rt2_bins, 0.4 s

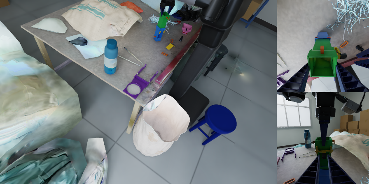R 331 -54 226, 33 93 18, 94 -33 0, 21. L 364 34 242, 0 0 -100, -33 -94 0, 59. Camera -246 1158 868, 29 -51 -81, -72 -67 17

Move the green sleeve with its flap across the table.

0 128 128 128 128 128 128 206 127 128 147 128 129 128 210
